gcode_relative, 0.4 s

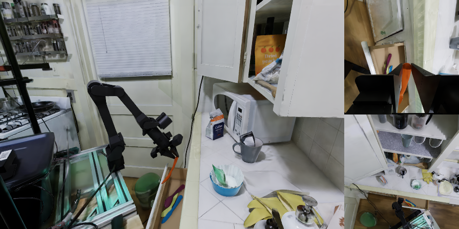R 277 -68 4, 49 -33 -81, 56 -59 58, 15. Camera -73 -691 510, 45 82 -36, 87 -50 -4

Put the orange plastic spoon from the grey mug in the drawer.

G91 G1 X1.9 Y-4.5 Z-21.2 A4.9 B-2.4 C-2.4 S0.0
